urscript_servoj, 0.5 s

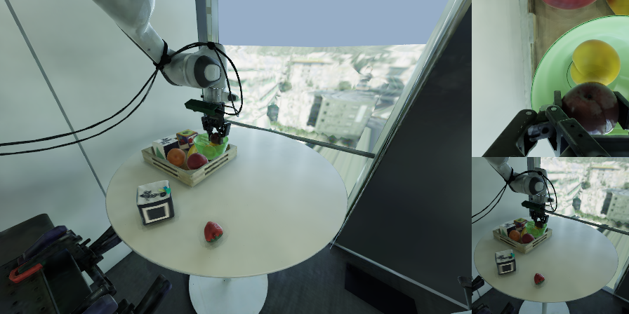R joints 6 45 -1 -83 3 128 4, 725 68 88, 0 3 -100, -1 100 3, 55. Camera 240 -365 377, 72 48 -50, 57 -82 3
servoj([0.1016, 0.7814, -0.0189, -1.4410, 0.0462, 2.2283, 0.0739])
rq_move(97)

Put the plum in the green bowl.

servoj([0.1142, 0.7781, -0.0310, -1.4762, 0.0259, 2.2582, 0.0808])
rq_move(199)
